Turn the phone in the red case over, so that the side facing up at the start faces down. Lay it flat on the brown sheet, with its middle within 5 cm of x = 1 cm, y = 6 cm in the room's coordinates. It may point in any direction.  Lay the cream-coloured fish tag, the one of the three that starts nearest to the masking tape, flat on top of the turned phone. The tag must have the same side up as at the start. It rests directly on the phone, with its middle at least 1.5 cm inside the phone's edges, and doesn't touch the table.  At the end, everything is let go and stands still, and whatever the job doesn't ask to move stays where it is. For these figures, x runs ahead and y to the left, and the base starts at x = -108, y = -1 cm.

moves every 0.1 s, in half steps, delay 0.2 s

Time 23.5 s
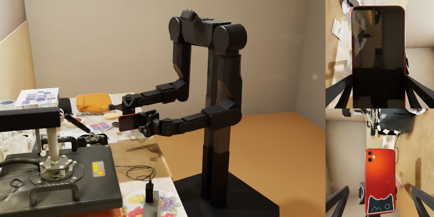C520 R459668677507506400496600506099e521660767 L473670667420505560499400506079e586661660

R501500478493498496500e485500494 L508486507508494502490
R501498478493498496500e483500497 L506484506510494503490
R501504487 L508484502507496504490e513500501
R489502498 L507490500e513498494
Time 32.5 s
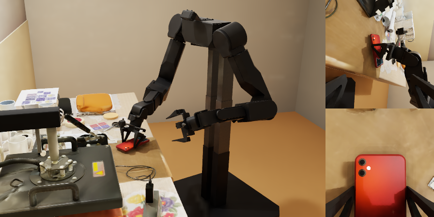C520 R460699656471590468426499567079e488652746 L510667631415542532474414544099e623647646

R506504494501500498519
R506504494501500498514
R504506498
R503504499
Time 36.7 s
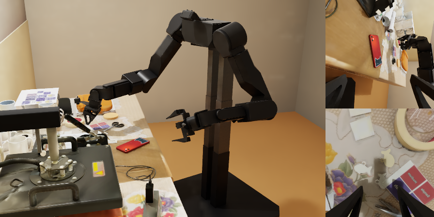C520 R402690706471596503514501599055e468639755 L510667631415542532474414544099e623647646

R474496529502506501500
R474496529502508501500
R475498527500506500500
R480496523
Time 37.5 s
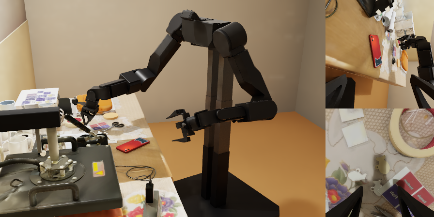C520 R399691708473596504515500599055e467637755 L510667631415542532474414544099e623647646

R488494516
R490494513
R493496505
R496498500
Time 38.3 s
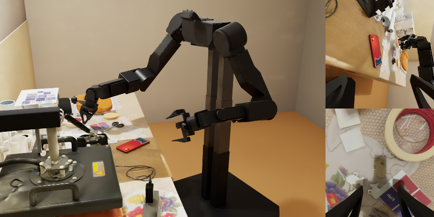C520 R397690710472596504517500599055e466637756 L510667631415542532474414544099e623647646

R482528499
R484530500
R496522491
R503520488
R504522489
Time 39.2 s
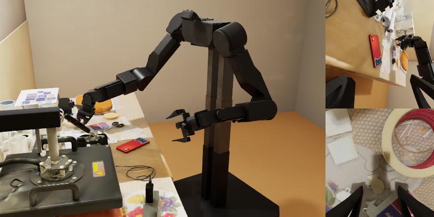C520 R392698713471596505517500599055e464635753 L510667631415542532474414544099e623647646

R504516489
R507510488
R508506486
R506502485
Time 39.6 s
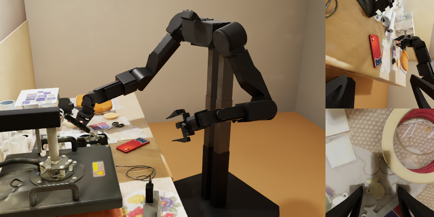C520 R391700713472596506517499598055e464635752 L510667631415542532474414544099e623647646

R505502487
R505502487
R505502487
R504500489
R501500494
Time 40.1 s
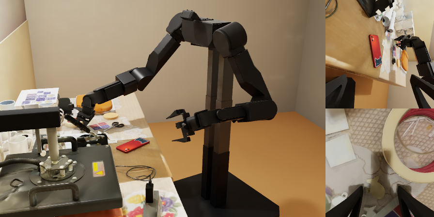C520 R392700712472596505517500599055e464635751 L510667631415542532474414544099e623647646

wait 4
R502502497
R504502493
R504508493
R502512497
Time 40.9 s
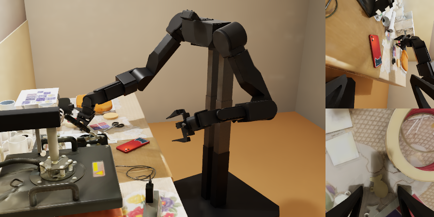C520 R392700711472596505517500599055e464635750 L510667631415542532474414544099e623647646

R502512501
R501510503
R502508501
R503508502
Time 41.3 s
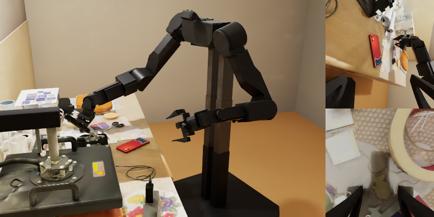C520 R392702710472596505517500599055e464635750 L510667631415542532474414544099e623647646

R503508502501500498495
R504508500501500498495
R504508500501498498491
R507508500501500498491
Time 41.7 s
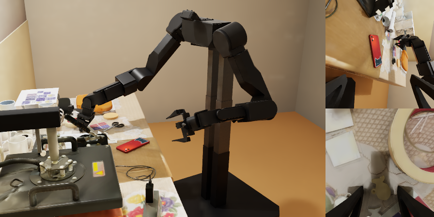C520 R392702710472596505517500599051e464635749 L510667631415542532474414544099e623647646

R504506500501500498491
R504506500501500498491
R505506503501500498491
R505506503501500498491
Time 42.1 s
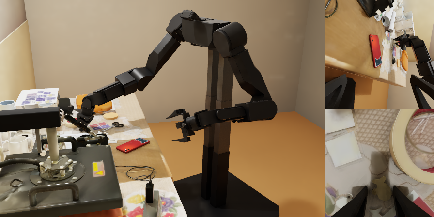C520 R392702710471596505517500599036e464635749 L510667631415542532474414544099e623647646

R504506505501500498491
R504506505501500498491
R504504505501500498495
R504506505501500498495
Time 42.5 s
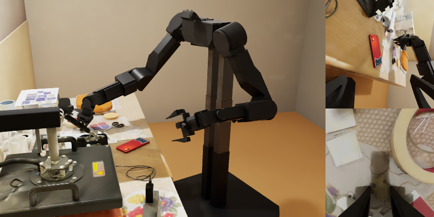C520 R392702710472596504517500599030e464635749 L510667631415542532474414544099e623647646

R507480504501500498495
R510454503501500498505
R506422494500498507500
R493390484499498513500
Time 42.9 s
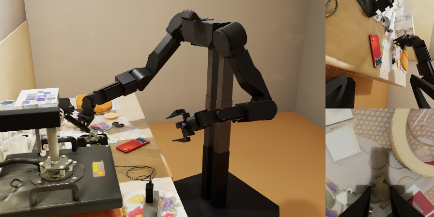C520 R397701709478597505518499598030e464635750 L510667631415542532474414544099e623647646

R479412481498494515500
R478450482497494512500
R482476494499498506500
R482478499500498507500
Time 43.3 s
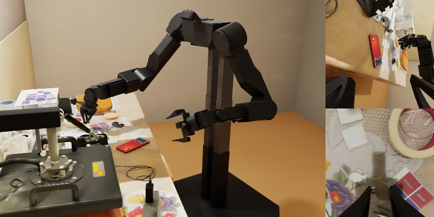C520 R398690708476597505517500598030e465636753 L510667631415542532474414544099e623647646

R482478499500498507500
R482478499500498507500
R483480502499500506500
R487484499
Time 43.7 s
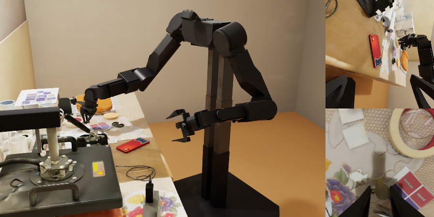C520 R398690708475597505517499599030e465636753 L510667631415542532474414544099e623647646

R492492498
hold
hold
hold
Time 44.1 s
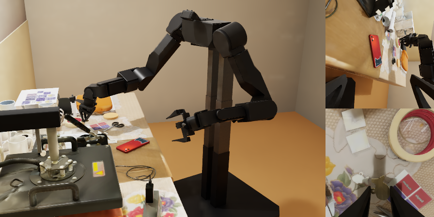C520 R396688708473596505517500599030e465636754 L510667631415542532474414544099e623647646

R525500482500488500500
R548500466500474500500
R566506458502468501500
R574516465503468499500
R559512470500474500500
R555506470500474500500
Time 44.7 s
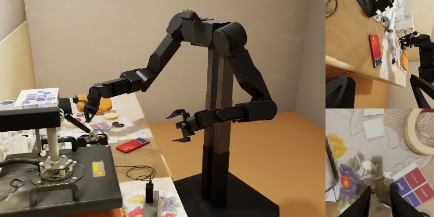C520 R406687700473596499497500600030e467638756 L510667631415542532474414544099e623647646

R561504466500470500500
R559508470502474501500
R562512469503474499500e504504514
R565510464501472498500e500500512
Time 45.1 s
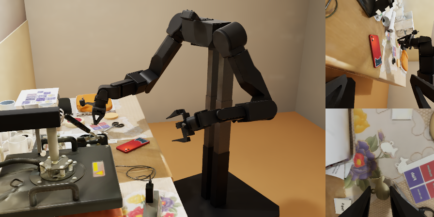C520 R416686693472596493479501598030e470640758 L510667631415542532474414544099e623647646

R555504470502474501500
R558506469500474500500
R568512468501470498500
R566514471502474497500
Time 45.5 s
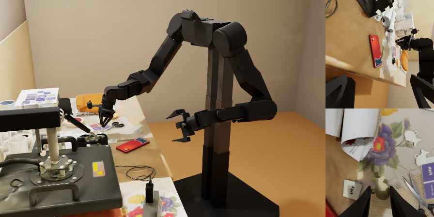C520 R426686685473596488462501592030e470641759 L510667631415542532474414544099e623647646

R563510467501474498500
R567508461501470498500e497498494
R564510466501474498500e494496494
R563506463500472500500
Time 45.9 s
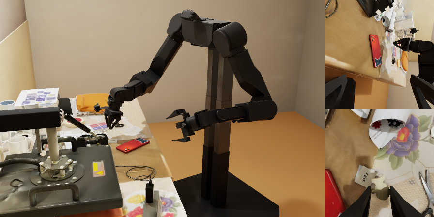C520 R437687679477596484445500583030e471641759 L510667631415542532474414544099e623647646

R558498460499470502500
R557500462498474499500
R558502460499474497500
R568500452499470497500e493494473
